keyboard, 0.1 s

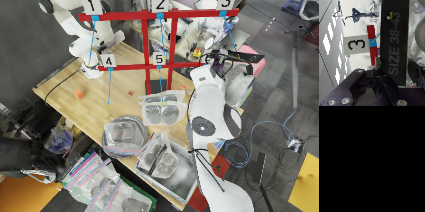R 232 563 550, 32 15 93, -13 98 -11, 43. Camera 1439, 1 86 50, 100 -1 0

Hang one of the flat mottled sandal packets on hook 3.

> a1 f1 w14 i1 x41
